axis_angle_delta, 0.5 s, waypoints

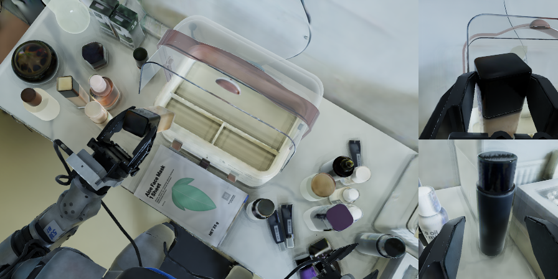R 262 -251 101, 91 -38 -15, -38 -92 0, 53. L 234 186 271, 92 -15 37, -16 -99 -1, 42. Camera 164 17 863, 17 11 -98, 54 -84 0

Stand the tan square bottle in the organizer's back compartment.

right position: -0.1 -0.1 -0.1; rotation: -0.06 0.66 -0.75 0.4; gripper: 5.4
left position: 14.4 -12.4 -4.1; rotation: 0.15 0.93 -0.34 20.4; gripper: 2.8
